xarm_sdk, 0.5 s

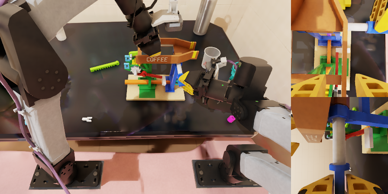R 248 -113 165, 54 81 -24, 1 -29 -96, 10. L 318 -29 234, 2 -47 -88, -100 -2 -1, 29. Camera -81 11 547, 57 -1 -82, -1 -100 0
right.set_servo_cartesian([247.6, -113.5, 164.6, -103.9, -9.4, -31.4])
right.set_gripper_position(89)
left.set_servo_cartesian([318.4, -28.7, 234.2, -179.6, -28.1, -88.9])
left.set_gripper_position(269)

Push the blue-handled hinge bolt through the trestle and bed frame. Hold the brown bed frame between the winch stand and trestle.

right.set_servo_cartesian([266.5, -114.9, 161.5, -113.7, -12.5, -30.3])
right.set_gripper_position(0)
left.set_servo_cartesian([313.6, -32.1, 238.3, -180.0, -29.7, -90.8])
left.set_gripper_position(277)
